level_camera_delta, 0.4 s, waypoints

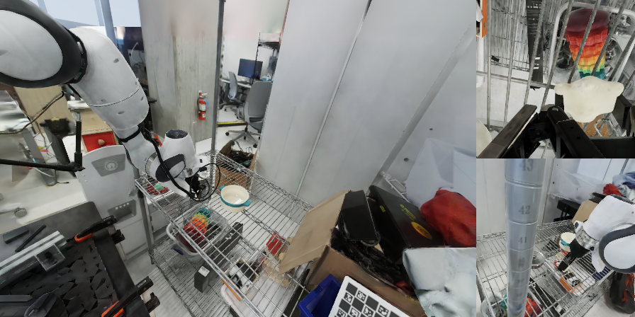R -129 570 626, 12 97 23, -89 0 45, 51. Camera 587, 6 49 87, 99 -12 0

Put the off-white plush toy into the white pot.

R508478473500500501460
